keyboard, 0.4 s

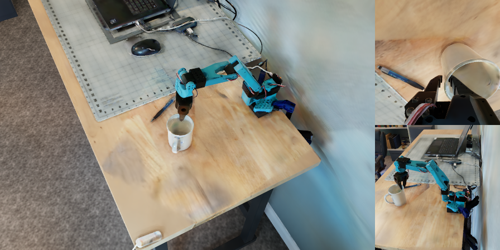R -18 937 693, -11 99 -4, -3 -4 -100, 6. Camera 1024, 0 82 57, 100 0 0

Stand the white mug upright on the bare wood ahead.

> s3 z24
